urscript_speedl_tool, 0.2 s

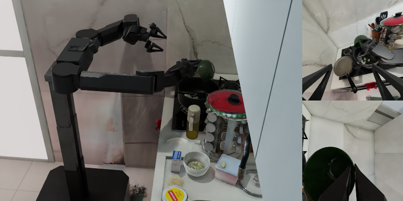R 267 906 1703, 88 -27 40, -32 -95 5, 9. L 66 832 1777, 93 35 -10, -21 31 -92, 99. Camera 1206, 0 56 83, 100 0 0

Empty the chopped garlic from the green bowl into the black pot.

speedl(in_tool([-0.048, 0.006, -0.001, 0.21, -0.38, 0.57]), a=5) # right
rq_move(255) # right
speedl(in_tool([0.000, 0.000, 0.000, 0.00, 0.00, 0.00]), a=5) # left
rq_move(2) # left
